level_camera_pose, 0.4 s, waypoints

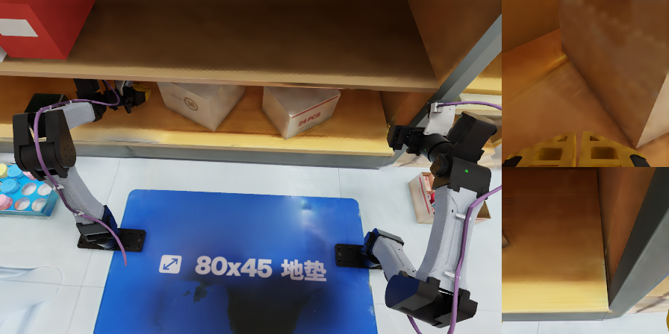R 439 602 438, 5 53 85, 100 -2 -5, 93. L -340 734 686, 81 24 53, 55 -1 -83, 0. Camera 914, 2 88 47, 100 -2 0
R610651360505553585600498495093 L415683422581524553555499417000

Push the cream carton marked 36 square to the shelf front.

L416682421583522551552498415000
